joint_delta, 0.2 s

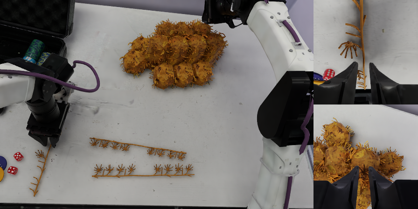R joints 3 129 122 -35 -7 -7, 593 -250 176, 73 17 -66, 24 -97 1, 17. L joints -24 108 67 -50 -1 -15, 262 181 22, -1 2 -100, -16 -99 -2, 21. Camera 3 1 717, 47 -14 -87, -5 -99 13

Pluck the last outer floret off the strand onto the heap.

R503492513494478490485 L501480511471510495501
